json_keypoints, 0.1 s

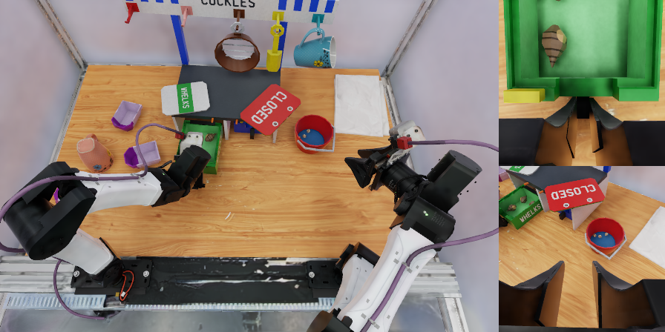R 221 -289 261, 82 53 -21, 54 -84 0, 33. L 289 111 19, 71 -6 -70, -8 -100 0, 14. Camera -112 -39 855, 46 -1 -89, 0 -100 2
{"right": {"points": [121.8, -351.8, 286.2, 206.4, -266.2, 261.2, 235.0, -311.0, 261.2]}, "left": {"points": [203.6, 118.3, 102.8, 287.3, 94.2, 18.6, 290.1, 128.1, 18.5]}}

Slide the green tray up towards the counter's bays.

{"right": {"points": [122.0, -352.0, 286.2, 206.1, -265.9, 261.1, 235.2, -311.2, 261.1]}, "left": {"points": [217.0, 115.7, 104.5, 300.9, 99.3, 19.7, 302.3, 119.3, 19.6]}}
